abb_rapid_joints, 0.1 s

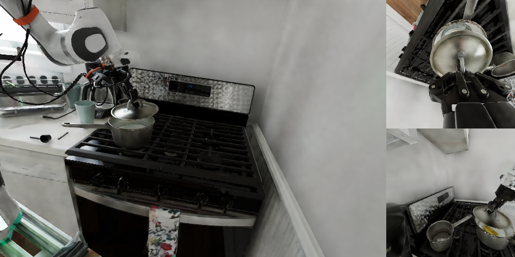R joints -28 -19 22 -155 -8 161 29, 488 -76 203, 37 -18 -91, 45 89 0, 12. Camera -111 -579 462, 85 33 -41, 41 -90 12
MoveAbsJ [-28.4,-18.6,21.8,-154.6,-8.4,161.4,28.6], vmax, fine, tool0;
g_MoveTo 11.8;

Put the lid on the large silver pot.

MoveAbsJ [-32.1,-16.7,25.4,-156.2,-11.5,164.5,32.2], vmax, fine, tool0;
g_MoveTo 0.6;
